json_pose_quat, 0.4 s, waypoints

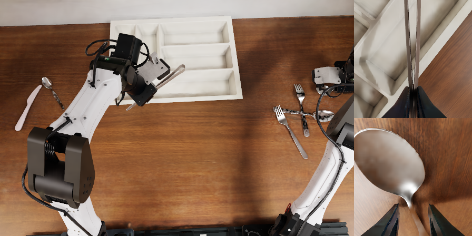R 460 -525 18, 9 -18 -98, 99 -8 10, 32. L 411 101 118, 22 -30 -93, -78 -63 2, 9. Camera 18 28 898, 37 -1 -93, -3 -100 0
{"right": {"position": [0.460, -0.525, 0.018], "rotation": [0.097, 0.734, 0.672, -0.030], "gripper": 0.032}, "left": {"position": [0.411, 0.101, 0.118], "rotation": [0.090, 0.886, -0.423, 0.168], "gripper": 0.009}}

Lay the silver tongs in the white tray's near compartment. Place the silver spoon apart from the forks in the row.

{"right": {"position": [0.461, -0.526, 0.023], "rotation": [0.101, 0.734, 0.671, -0.028], "gripper": 0.034}, "left": {"position": [0.459, 0.028, 0.121], "rotation": [0.140, 0.752, -0.621, 0.170], "gripper": 0.000}}
